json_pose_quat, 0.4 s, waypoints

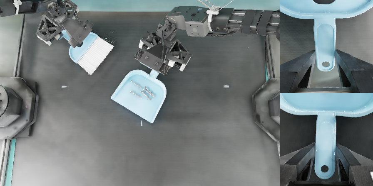R 135 -48 57, -24 15 -96, 51 86 1, 24. L 260 277 45, 9 11 -99, -82 57 -1, 24. Camera -166 -7 806, 27 2 -96, 1 -100 -2
{"right": {"position": [0.135, -0.048, 0.057], "rotation": [0.139, -0.261, -0.954, -0.043], "gripper": 0.024}, "left": {"position": [0.260, 0.277, 0.045], "rotation": [0.065, -0.464, 0.883, 0.026], "gripper": 0.024}}

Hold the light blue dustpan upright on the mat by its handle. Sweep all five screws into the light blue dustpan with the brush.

{"right": {"position": [0.133, -0.050, 0.041], "rotation": [0.141, -0.262, -0.954, -0.036], "gripper": 0.000}, "left": {"position": [0.261, 0.277, 0.024], "rotation": [0.065, -0.465, 0.883, 0.021], "gripper": 0.000}}
